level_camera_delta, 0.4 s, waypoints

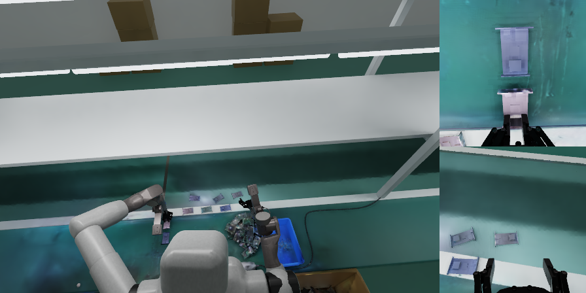R 125 1072 602, -19 57 80, 97 0 23, 70. L -337 1171 528, 0 100 -3, -100 0 -7, 15. Camera 1201, -2 73 68, 100 3 0

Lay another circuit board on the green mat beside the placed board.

L500516498500500500512
